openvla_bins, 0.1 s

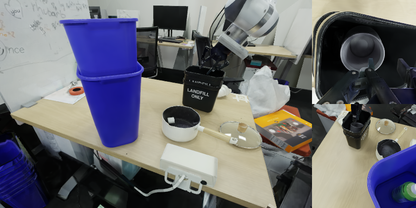R 246 -173 757, -48 64 59, -81 -59 -2, 43. Camera 465, 2 -85 -53

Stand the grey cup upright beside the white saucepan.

124 133 132 128 129 127 122
